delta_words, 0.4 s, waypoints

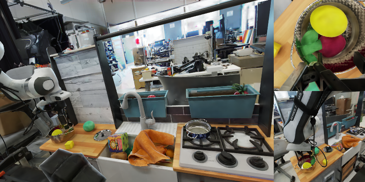R -489 346 690, 0 100 2, -48 -2 88, 60. Camera 411, -6 30 95, 98 19 0

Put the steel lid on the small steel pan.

R right 156 up 20 near 55 tipaway 5 ccw 28 tipright 7 close 25
